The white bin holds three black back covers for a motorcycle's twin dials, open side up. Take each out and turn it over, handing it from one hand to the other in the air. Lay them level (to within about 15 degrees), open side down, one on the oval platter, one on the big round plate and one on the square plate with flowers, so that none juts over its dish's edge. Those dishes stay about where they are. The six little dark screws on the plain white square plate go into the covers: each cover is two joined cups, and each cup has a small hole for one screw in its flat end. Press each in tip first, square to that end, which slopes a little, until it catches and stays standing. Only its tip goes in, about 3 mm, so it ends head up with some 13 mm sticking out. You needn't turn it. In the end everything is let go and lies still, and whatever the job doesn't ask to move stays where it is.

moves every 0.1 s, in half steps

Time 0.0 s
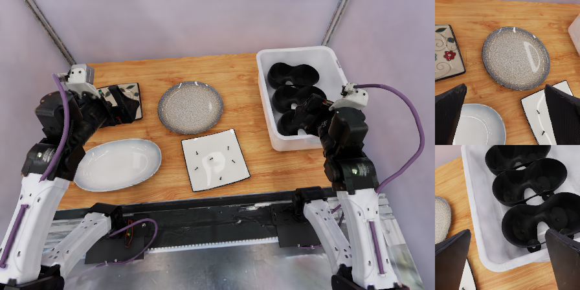C561 R572642358510528596595527482088 L437633362522529593596475485087

R505510511491512505494
R512522521485526509494
R519530532477538512490
R525528534477546514493
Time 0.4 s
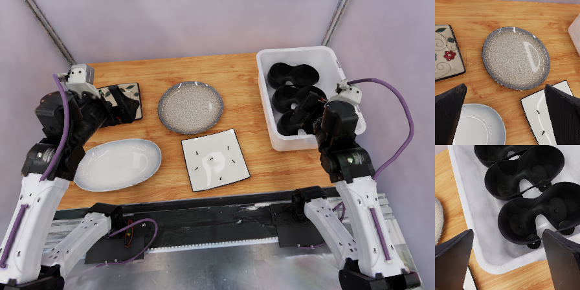C561 R572649362516539591592527472080 L437633362522529593596475485087

R533514533480552516489
R535502531486556517493
R533498529486556517490
R529502529486554517494
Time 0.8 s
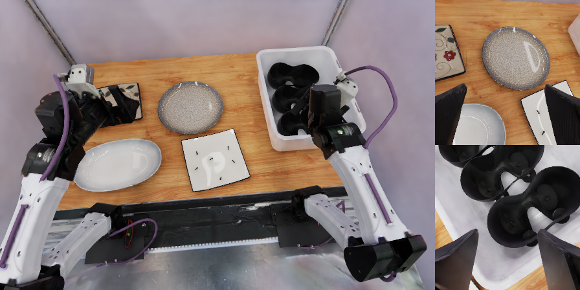C561 R575654367533552579581527448068 L437633362522529593596475485087

R529506529484554517489
R530510527485554515493
R532510527483554514489
R532510525483556514494
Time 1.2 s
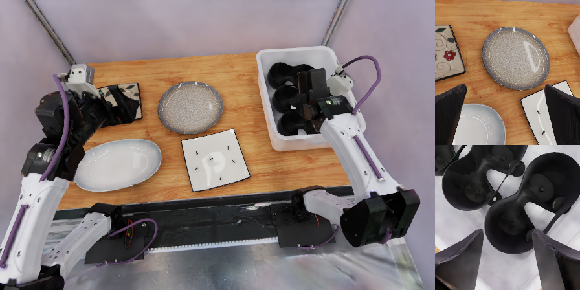C561 R576659373543565562567523429057 L437633362522529593596475485087

R536510521483556512490
R534508521483556512493
R534512519481554510489
R535514517479554510493
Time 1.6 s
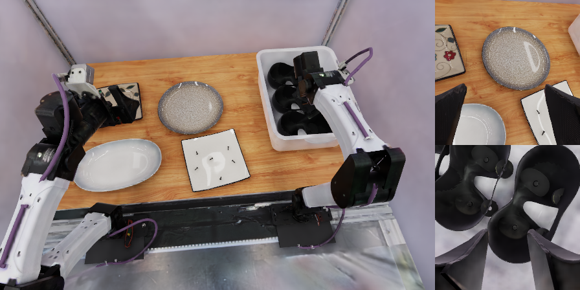C561 R579663379550575542547518413046 L437633362522529593596475485087

R528504507485540505495
R526502502485538505493
R522500498487534505494
R522498504487534505495
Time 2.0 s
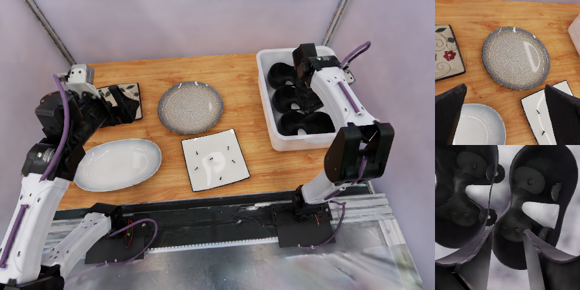C561 R581666383553580528531512406038 L437633362522529593596475485087

R518500500490526503500
R513498495490522503494
R513496493490520503494
R514494499490522503495
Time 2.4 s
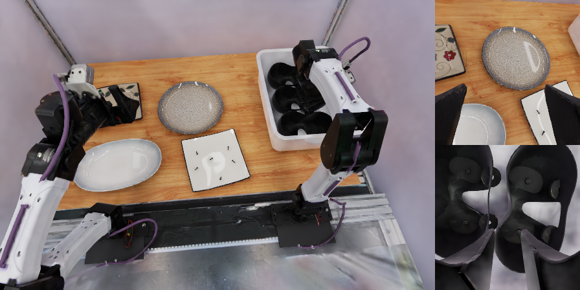C561 R582668384553582519522508403033 L437633362522529593596475485087

R514498499488522503500
R512500497487522505500
R511496493490518503500
R509492489494512501500
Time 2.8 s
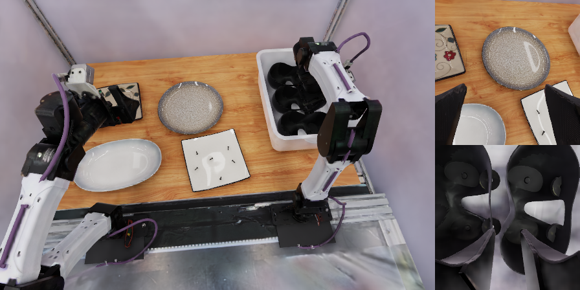C561 R583670386552584511514504401032 L437633362522529593596475485087

R507488487496508500500
R507486487496506500500
R507486487498506498500
R509486489
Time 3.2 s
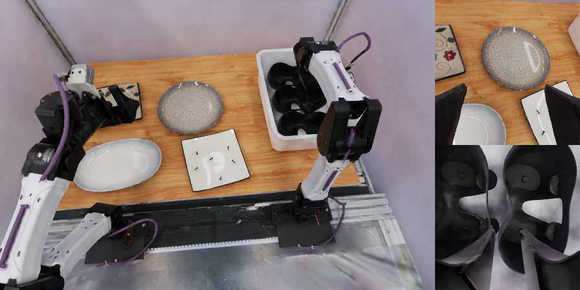C561 R583670386552585509512503401032 L437633362522529593596475485087

R507488491
R507488495
R506490497
R506494499
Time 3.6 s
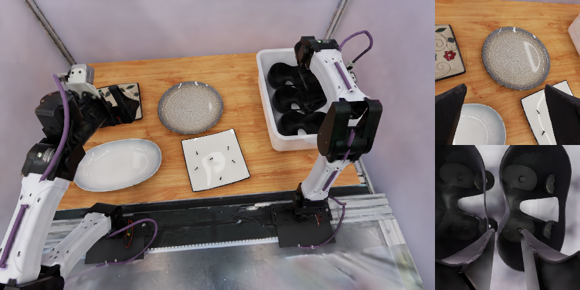C561 R583668385552585508510503401032 L437633362522529593596475485087

R504498498
R504498500
hold
hold
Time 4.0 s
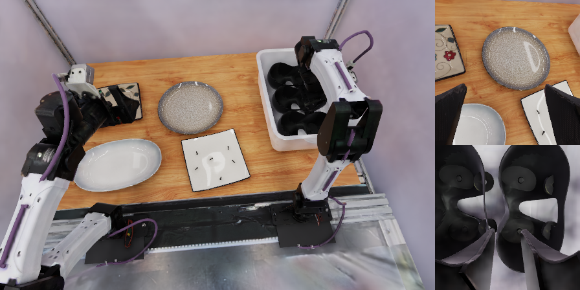C561 R584668385553585507510502401032 L437633362522529593596475485087

hold
hold
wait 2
R504518502499500510500
R510534503498500518500
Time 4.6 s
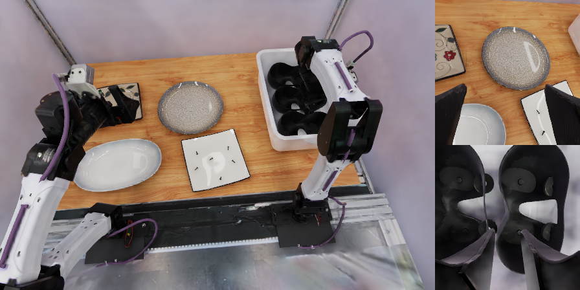C561 R585668385553585507509503400032 L437633362522529593596475485087

R514548505498502526500
R508556505497500530500
R497552508499496530500
R487548509500492524500
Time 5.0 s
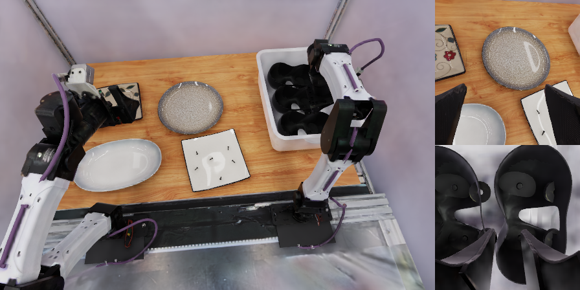C561 R589673385545589505505503400032 L437633362522529593596475485087

R483544508498492518500
R483540508499492512500
R485536509499494510500
R485540507499494508500
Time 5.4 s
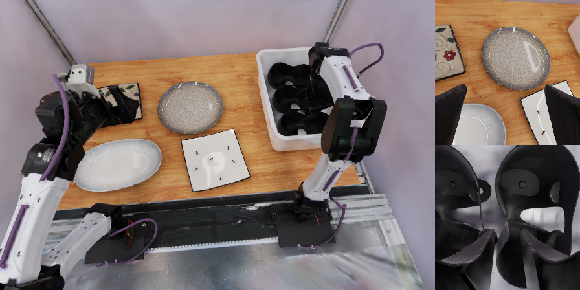C561 R589676385543590506506504400032 L437633362522529593596475485087

R485540505497496508500
R486536503497496508500
R485528505497496508500
R488526503497496508500
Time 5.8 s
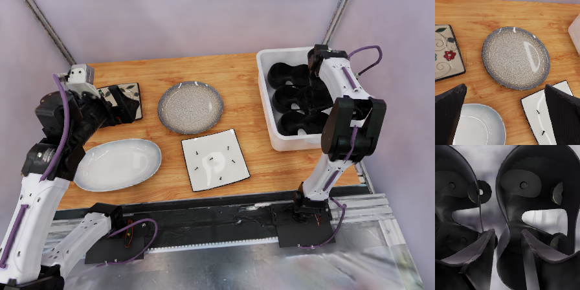C561 R589678385543590506506504400032 L437633362522529593596475485087

R486524503497496508500
R486524501497496508500
R486524501495496508500
R488522499495496508500
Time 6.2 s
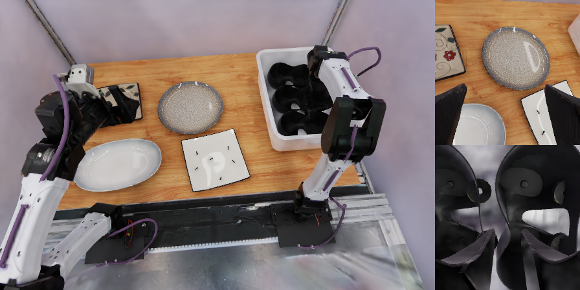C561 R588680386541591506506504400032 L437633362522529593596475485087

R492516501497496506500
R496508502
hold
hold
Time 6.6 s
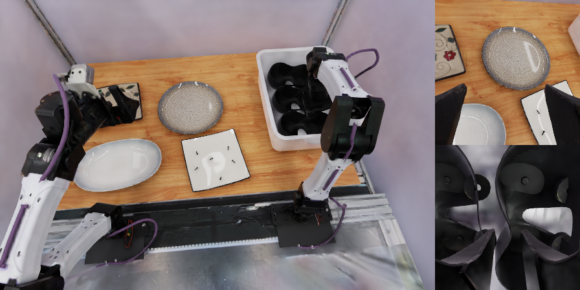C561 R587681386539592506508503400032 L437633362522529593596475485087

hold
hold
R504510500 L509496513495506485500
R506524501 L515494528489510471500
R504536500 L524490538484516456500
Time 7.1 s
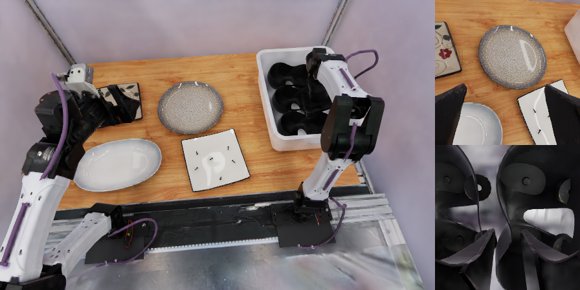C561 R587683386539592506509503400032 L437634364525531592594469485087

R504542500 L532476545485520448500
R504538504 L540458544489524443495
R505536507 L546444541494526439495
R503524506502502498468 L545428536500526438494
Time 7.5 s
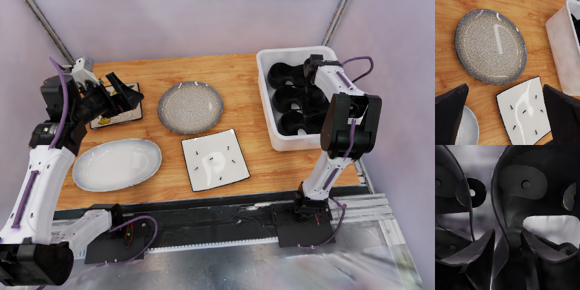C561 R587689385539592506509502400027 L440638371538537585583445487083

R504512504502502500468 L545428538500526440500
R504504504502502500479 L542434540498526440500
R504502500500502500494 L542436540496526439500
R504502500500502500494 L540434540496524439500
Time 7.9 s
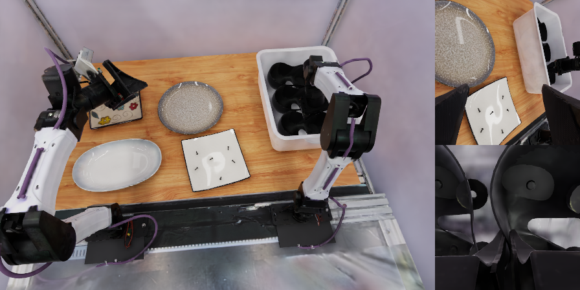C561 R587690386539592506509503400007 L445636378554531578563424487081

R504502500500502500494 L537432538495524441500
R502472500 L535430537497522443494
R500442502 L531430535499522446494
R500434502 L524434526502518456495
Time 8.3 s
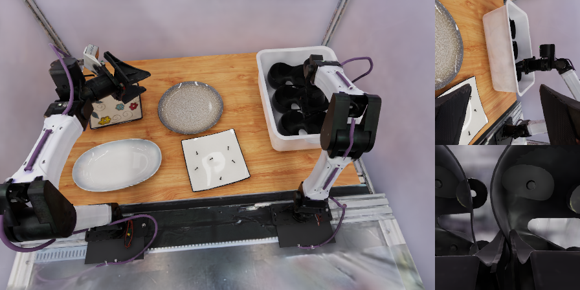C561 R587687386539592506509503400007 L450634384566522572540409491076

R495410506504498500494 L520436524502518460500
R492404499504496504494 L518438522502518462500
R488402495504494504494 L516442524501516464500
R484390495509488511494 L524446524500518462500
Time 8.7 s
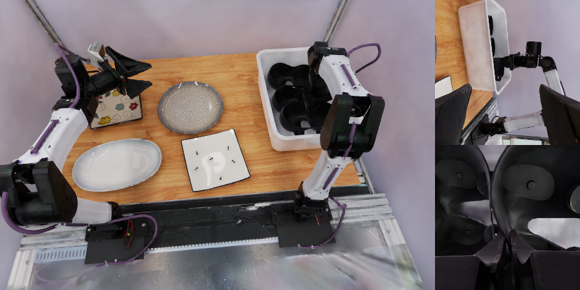C561 R586678389538592508509505401007 L452632388573514567525403493076

R481386490513482515494 L532444521500518462500
R479388488514480517494 L537444518499518464500
R475378490518478520494 L553448513497520466500
R467376493522474522494 L571448509495524465500
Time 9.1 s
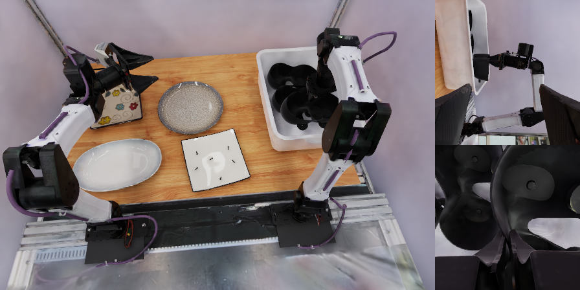C561 R584665390529594517516512402007 L457630393578504563506400500076

R463386492522474522494 L574450507495524467500
R455388492522472522494 L552452503500518478500
R447388491524472522494 L526454500505510486500
R446390493524472522494 L506454497511504493500
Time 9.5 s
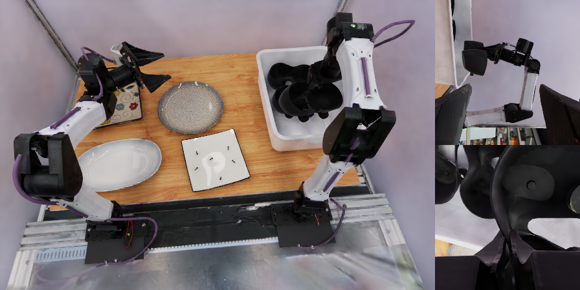C561 R580654391518595526524521405007 L464629394582500557496400506076

R438392492524472524494 L504458496511504495500
R429394491526470525494 L504462496510504497500
R429404491524472524494 L504464496510504499500
R420412494526472525494 L504470496510504499500
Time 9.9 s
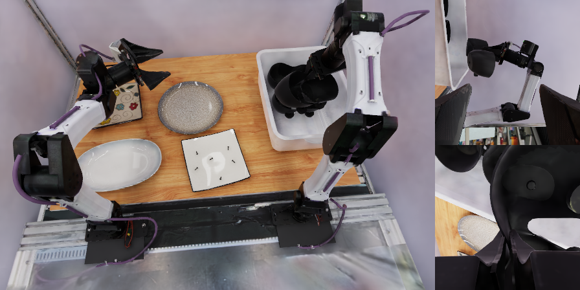C561 R574642392504593537532534411007 L464625394582497556494400503076

R410414496526470527494 L504482496506502499500
R408418495526470525494 L504494496
R402416497530470527494
R400420499532470527494
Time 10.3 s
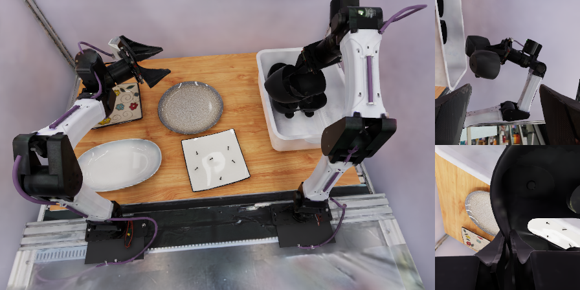C561 R563636393490590542537543418007 L465624393583495556493400501076

R408424499530472525494
R401420505536472527494
R397420506539472530494
R405422507539474530494
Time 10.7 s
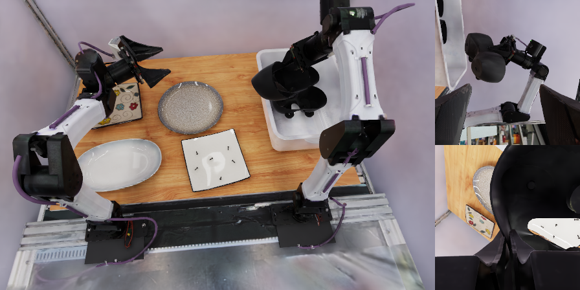C561 R551632393476585547543553427007 L465624393583495555493400501076

R399426507539474532494
R397428510539472534494
R407434511535476531494
R399432511537474534494
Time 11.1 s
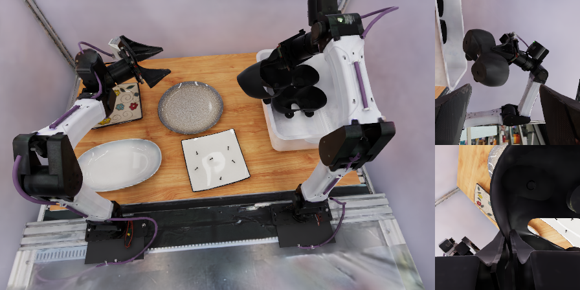C561 R540630395462577551544564437007 L465624393583495555493400501076

R395428510539472536494
R405428505537474534494
R399424505541472536494
R397422504543470538494
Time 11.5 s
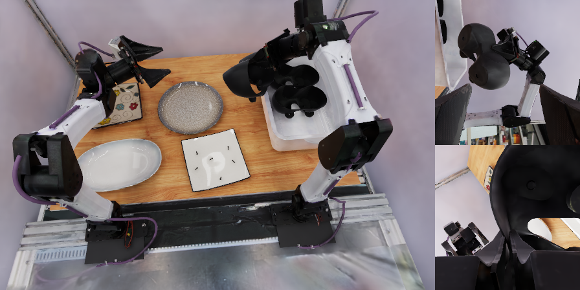C561 R528630397449568553543573447007 L465624393583495555493400501076

R409424502539474534494
R401420501541470538494
R397416502544470540494
R414424500539474536494
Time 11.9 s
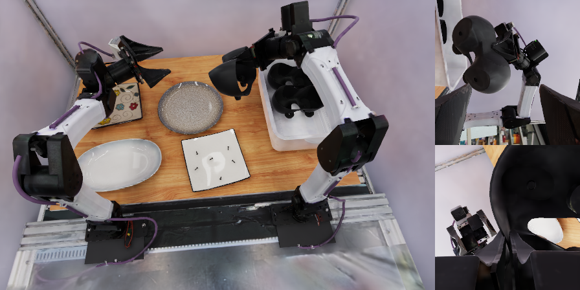C561 R516630398436557552539582458007 L465624393583495555493400501076

R406424497541470538494
R406416497543468538494
R416424498539472536494
R418432496537470536494
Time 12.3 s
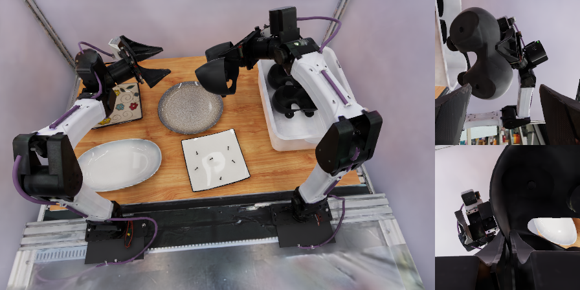C561 R505627399425543551533590472007 L465624393583495555493400501076

R426440497533472533494
R434444496531472533494
R440444492529476529494
R449442489530476527494
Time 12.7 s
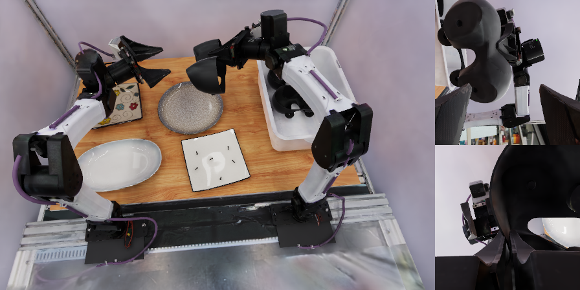C561 R499627401418533547527594480007 L465624393583495555493400501076

R455442486528478525494
R459442486528478525494
R463450484524480522494
R463452482524480522494
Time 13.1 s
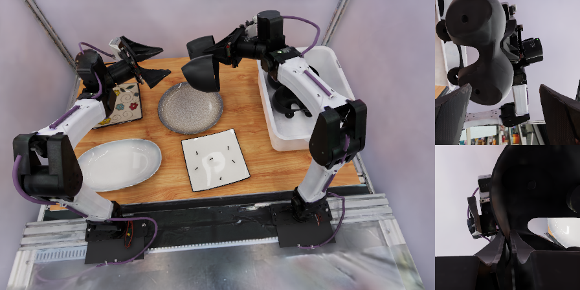C561 R494626402413524544521597488007 L465624393583495555493400502076

R463454482522480522494
R468452481522482520494
R474452479519484516494
R482454478517488514494
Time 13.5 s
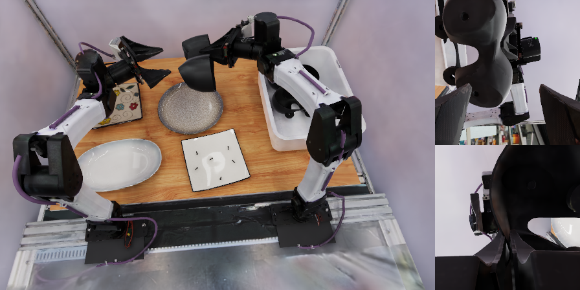C561 R492625402411518541517598492007 L465624393583495555493400501076

R486454479515488511494
R486456481515490511494
R488458481513490509494
R490462483513492509494
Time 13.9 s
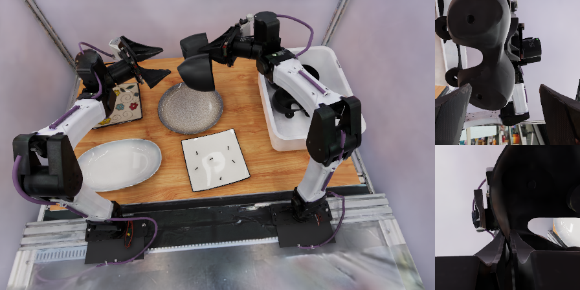C561 R490623401409515539515599495007 L465624393583495555493400501076

R493468487511494507494
R497474494508498505494
R500482496506500503494
R502486498
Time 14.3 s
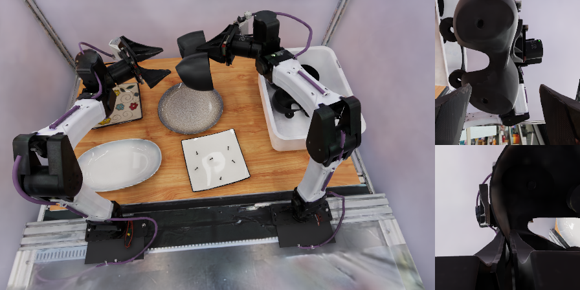C561 R489621400408512537512599498007 L465624393583495555493400501076

R502488498
R502490498
R502490498
R502490498
R502490498
R502490498
R502492498
R502494500
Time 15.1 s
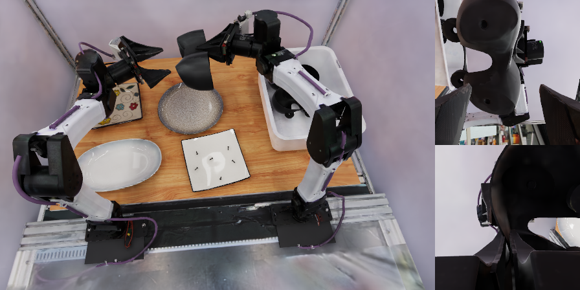C561 R490620400408511537512599499007 L465624393583495555493400501076

hold
hold
hold
R500504502
